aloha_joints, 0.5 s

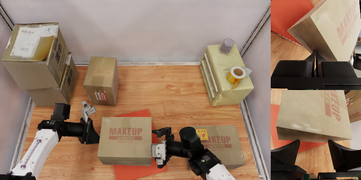R joints 31 63 34 -4 -38 -56, 238 -73 153, 25 86 -44, 86 1 51, 85. L joints -3 85 56 -43 58 15, 252 151 146, 12 -85 -51, -52 -49 70, 0. Camera -6 -5 1027, 49 1 -87, 0 -100 -1
[-0.047, 1.479, 0.973, -0.757, 1.015, 0.268, 0.00, 0.543, 1.101, 0.595, -0.077, -0.666, -0.984, 0.97]

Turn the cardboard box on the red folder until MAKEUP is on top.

[-0.086, 1.503, 0.941, -0.704, 1.123, 0.246, 0.00, 0.578, 1.110, 0.553, 0.111, -0.719, -1.010, 0.98]
